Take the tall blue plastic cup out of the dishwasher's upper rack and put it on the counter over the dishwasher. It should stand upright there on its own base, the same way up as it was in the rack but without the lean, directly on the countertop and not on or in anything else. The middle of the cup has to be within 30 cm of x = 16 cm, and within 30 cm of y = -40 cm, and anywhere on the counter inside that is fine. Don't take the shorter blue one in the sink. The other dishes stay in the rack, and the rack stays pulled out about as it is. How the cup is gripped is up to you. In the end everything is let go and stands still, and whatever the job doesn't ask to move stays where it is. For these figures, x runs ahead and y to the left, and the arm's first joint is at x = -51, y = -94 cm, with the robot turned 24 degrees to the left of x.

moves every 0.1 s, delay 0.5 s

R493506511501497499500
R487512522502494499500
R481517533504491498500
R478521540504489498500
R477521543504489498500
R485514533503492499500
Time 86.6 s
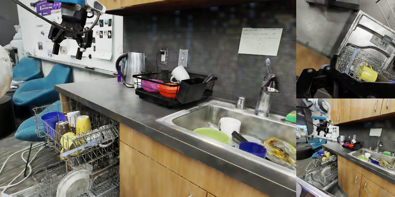C516 R435513409482596478405488530088e419426309

R486513533503492499500
R486514536503491499500
R482516541504489498500
R486512532503491498500
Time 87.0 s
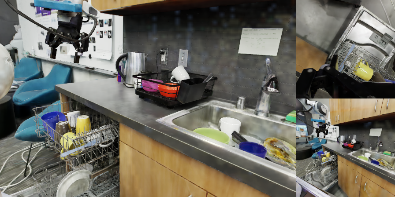C516 R429519417486597481403490521088e419426314

R486514533503491498500
R487515536504490497500
R485518541504489497500
R489514532503491497500
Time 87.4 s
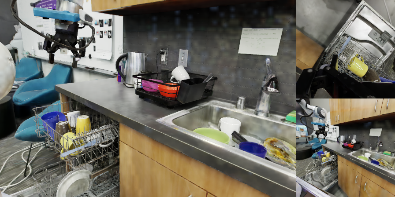C516 R423523426488598483401490513088e420426322

R487516533503491497500
R487517536503490497500
R484518541504489497500
R488514533503491497500
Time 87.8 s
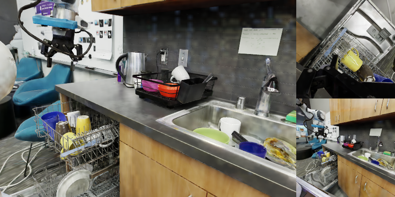C516 R417529436490598486400491503088e421427330

R487516534503491497489
R486518537504490497489
R483520541505489497491
R487515533503491498500
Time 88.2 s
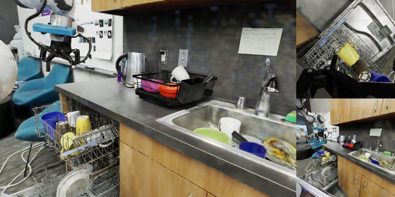C516 R413533443493599488400492496088e421428337

R487517534503491498493
R486518537504490497493
R484521541505488497495
R487517533503491498500
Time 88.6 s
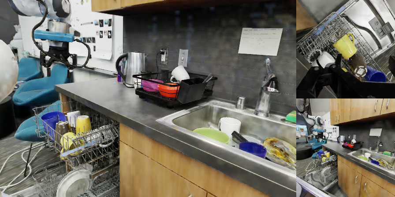C516 R408538452496599491401495487076e421431345

R485519534503491498493
R485520537504490497493
R483523541505489497494
R486518533504491498500
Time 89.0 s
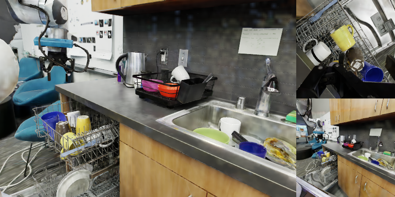C516 R403544460498600494402497479069e420434353

R486520534504491498493
R486521536504490498493
R483524540505489497493
R486519532504491498500
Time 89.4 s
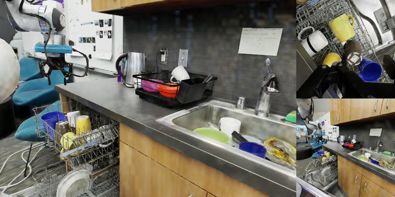C516 R398551469500600497405499470062e419439362

R485522533504491498493
R485523536504490498493
R483526540505489497495
R487520533504491498500
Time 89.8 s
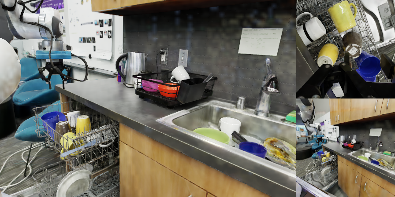C516 R394556476502600500407502463054e418444368

R486524533504491498495
R487525534504490497495
R489523533504491497495
R489523532504492497500
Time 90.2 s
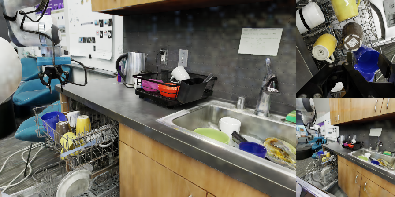C516 R388564485503600504411505455047e416451376

R491521529504493498500
R493518527504493498500
R496513522503495498500
R498510519503496498500
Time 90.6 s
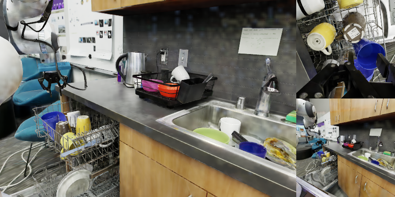C516 R384570491504600506415507449042e414458381

R498508517502497498500
R499508516502498498500
R499508515502498498500
R499508514501498498500
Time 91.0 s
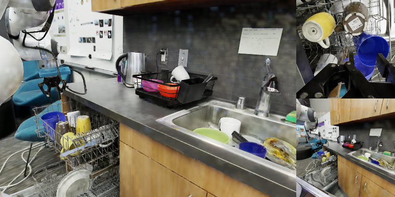C516 R381576496504600508417508444042e413464385

R499508513501498497500
R501506511501498497500
R502505509501498497500
R503503508501499497500
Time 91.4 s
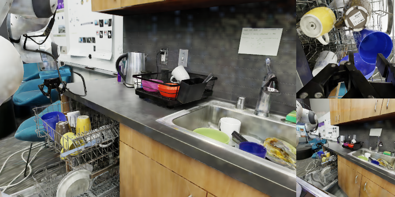C516 R380578499504600509418508444042e412468388

R503501507
R504500506
R504500505
R504500504
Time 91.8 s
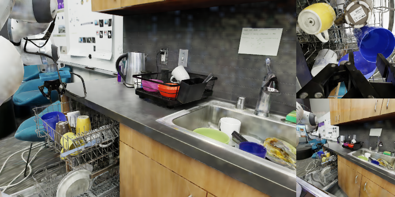C516 R378580501503599510418508443042e411471389

R504500504
R503500503
R502500502
hold
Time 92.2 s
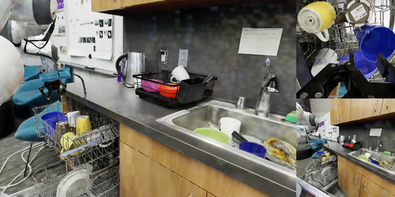C516 R378580501504599510418509443042e411471389

hold
hold
hold
hold
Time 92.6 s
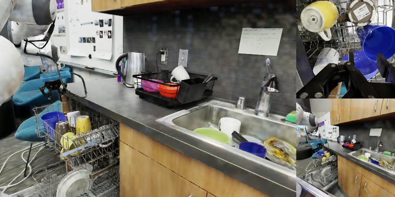C516 R379580503505599511419511443042e410472389

hold
R499512499499500500500
R497524500
R497538501497500500500
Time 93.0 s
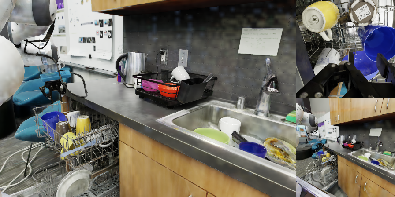C516 R379580503506599511419511443042e410473390

R497547503
R497539505498500500500
R498536507
R499532509
R500526509
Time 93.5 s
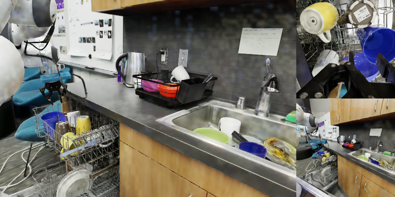C516 R379585502506599509419510442042e410475391

R500523509
R499517508
R499512508
R498507507
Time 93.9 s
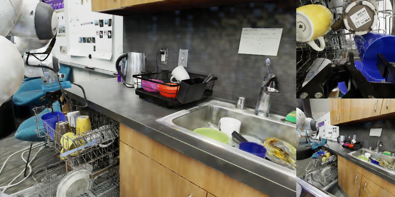C516 R379597501507600506419509442042e409483394

R498504507
R498502506503499501460
R498501506502499501460
R499501505502499501461
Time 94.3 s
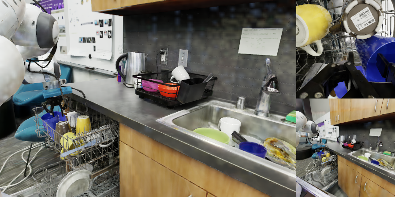C516 R380603502507600505419509443042e408488395

R499501505502499501471
R499502504502499501480
R499502503502499500488
R499501502
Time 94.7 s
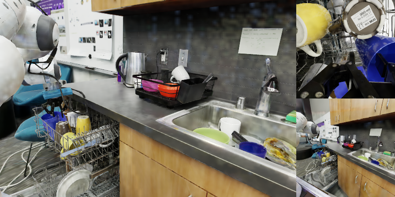C516 R379604502507600505419509443030e408490395

hold
hold
hold
hold
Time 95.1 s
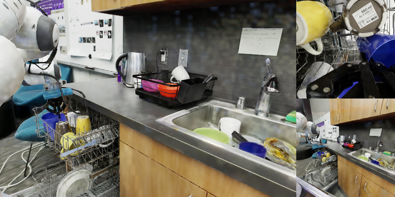C516 R379604503507600506419509442004e408490395

hold
hold
R501497501
R503493504
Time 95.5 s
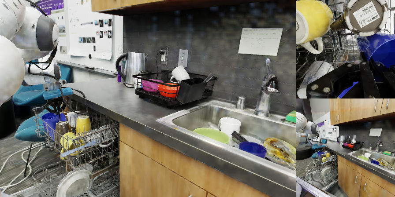C516 R379604504507599507419510442004e408490395

R504485505
R504476507
R505466507
R505458506
R505458502
R505462497
R503470496
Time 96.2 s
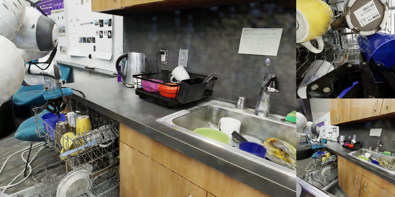C516 R379604504507599508419510442004e408490395

R502477494497501501496
R501482493497501501496
R501485493497501501496
R501485492497501501496
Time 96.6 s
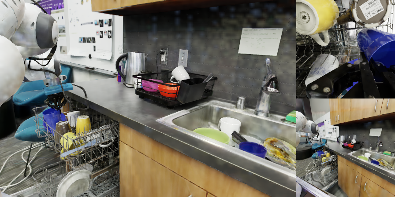C516 R380596507508599510420512442004e408488395

R501485492497501501496
R501487492497501501496
R500491492497501502496
R500497491497501502496
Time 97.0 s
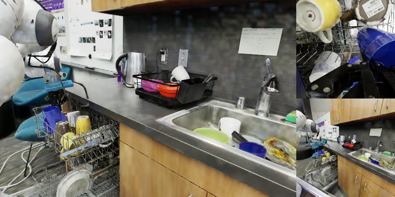C516 R380594508508599510420512442004e408486394

R500502492497500501496
R500504494
R500504497
R499502500
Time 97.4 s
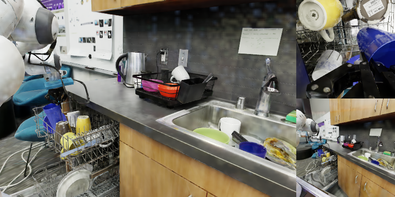C516 R380590508508599510419512442004e408485394

hold
R500500502
R500500502
R500500502
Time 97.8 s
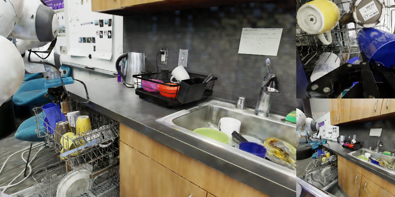C516 R380591505507600507419510442004e409483394

R500500502
R500500502
R500500502
R500500502
R500500502
R500500502
R500500502
R500500502
R500485502
R500470502
R500447500
R500430497
R502419495499504501496
R504416493498507502496
R512419492498511503497
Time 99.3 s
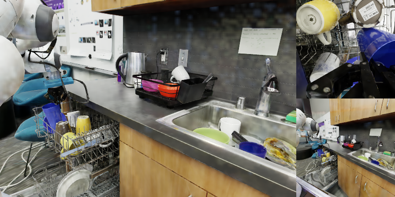C516 R380588507507599508419510442004e409481393

R519424492498514504496
R532432492498517504496
R542439492498518504496
R546455492498516504497
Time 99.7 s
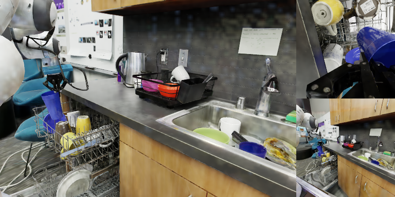C516 R380566508506599508418509444004e410473390

R546469492498515504496
R544479492498514503496
R532490491498511502497
R533495490498510501497
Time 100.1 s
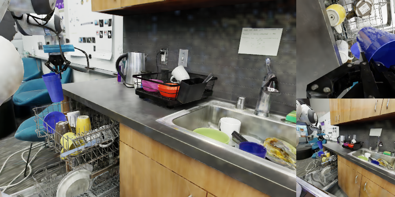C516 R388543507502600507411505454004e414464385

R536497489498511501496
R542497488498512502497
R537497489498511501497
R539498489498511501497
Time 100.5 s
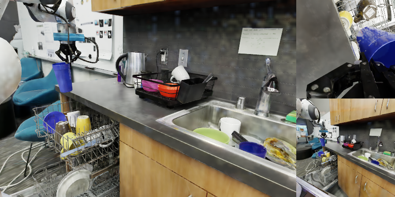C516 R402533507498600507406501465004e419460383

R540500489498511501497
R544501488498511502497
R537502489498510502497
R538502489498510502497
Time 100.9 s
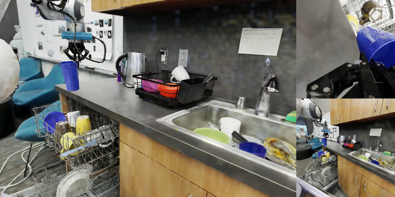C516 R413532506496600506404498472004e423458382

R540502490499510502497
R544502489499511502497
R536501490499509501497
R537503491499509501497
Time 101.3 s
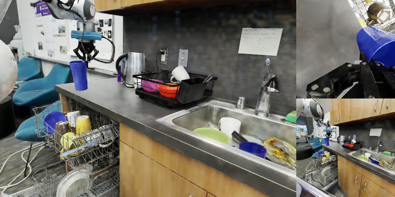C516 R425531505494600506402496481004e428457381

R536505491499509501497
R534507492499508501497
R531510493499506501497
R526512494499504501497
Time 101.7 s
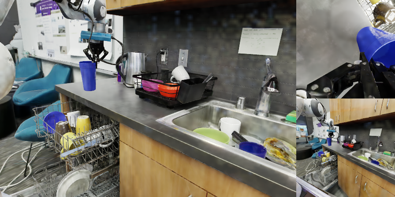C516 R437531504492599506401493489004e432457380

R520514496
R515514498
R511515499
R509515501
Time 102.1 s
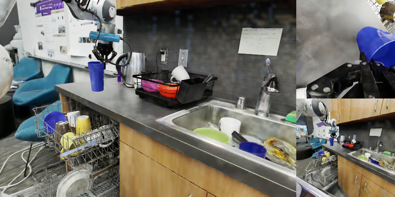C516 R448532503491599507400491496004e435457379

R508515501
R508515502
R507515503
R506515503
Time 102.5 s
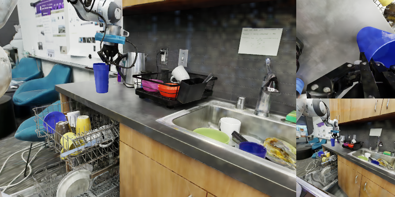C516 R453534501490599506400490497004e437457379

R505513503
R505512503
R505510503
R505508503
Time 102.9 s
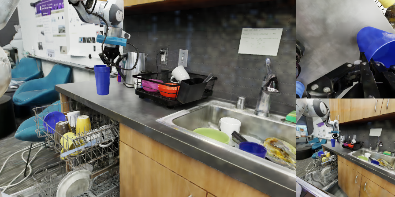C516 R454536501490599505401490497004e438458380

R505507503
R504507503
R503506502
R502505502
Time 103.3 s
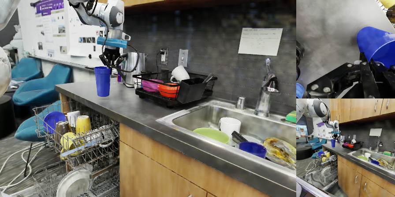C516 R454538501490599505401490497004e438458380

R500502501
hold
hold
hold
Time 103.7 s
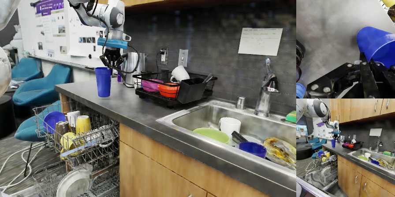C516 R455539501490599506400491498004e438458380

hold
hold
hold
hold
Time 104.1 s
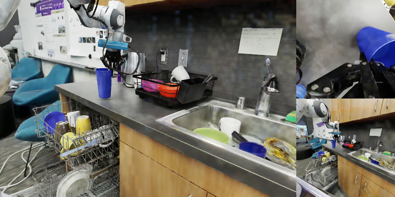C516 R455540501491599506400491498004e438458380

R501502500
R500505500
R500506500
R500509500
R500511500
R500513500
R500514500
R500511500
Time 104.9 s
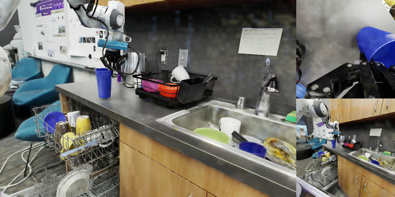C516 R455540502491599506400491498004e438458380

R500500500
hold
hold
hold
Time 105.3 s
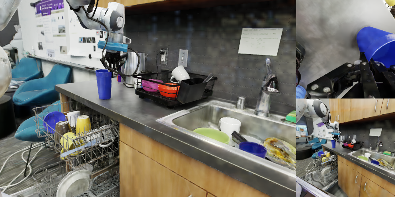C516 R455542501491599506400491498004e438458380

R500500500500500500526
R500500500500500500526
R500500500500500500524
R500500500500500500515
R500500500500500500507
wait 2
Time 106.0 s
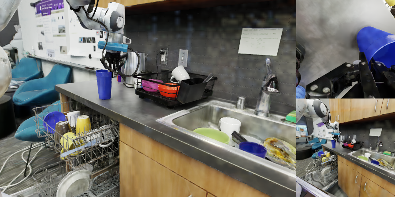C516 R455542501491599506400491498015e438458380

hold
hold
hold
hold
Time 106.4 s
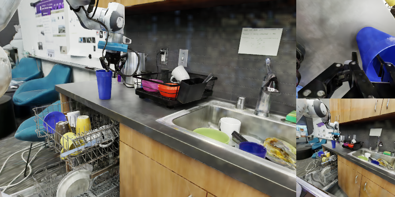C516 R455542501491599506400491498031e438458380

hold
R501489499500500500507
R502478499500500500507
R503459495500500500512
R504444490499500500506
R503445478498500500535
R501452470498500501530
R500470470497500501540
R499485472497500501532
R498496475497500501524
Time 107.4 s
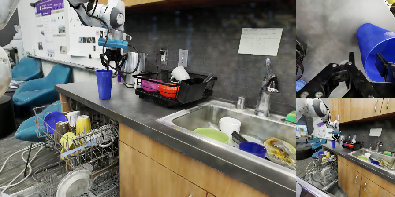C516 R456534502491599508400492498044e438456379

R497500478497500501515
R498501482497500501507
R499500486
R500500488
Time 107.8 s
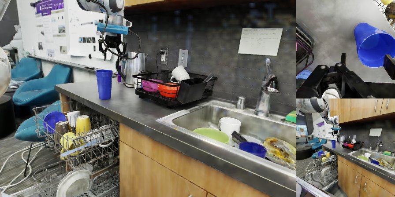C516 R457521498492599509400492498072e437451374

R500500490
R500499490
R500499492
R499499494
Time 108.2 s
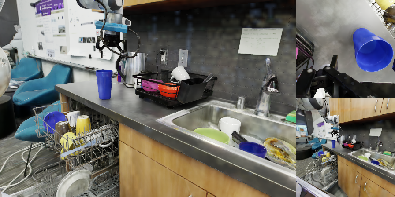C516 R456521495492599507400492498088e436449372

R499499496
R499500498
hold
hold
